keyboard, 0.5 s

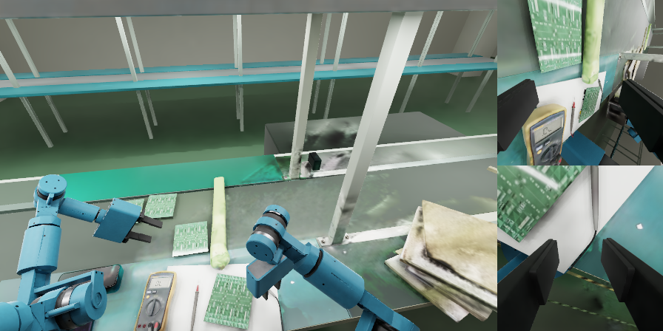R 58 679 342, 1 100 -1, 78 0 63, 39. L -322 634 511, 77 62 14, 61 -79 11, 72. Base. Camera 773, 0 58 81, 100 1 0

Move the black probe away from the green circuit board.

R> x1 B 24 7 -0.4
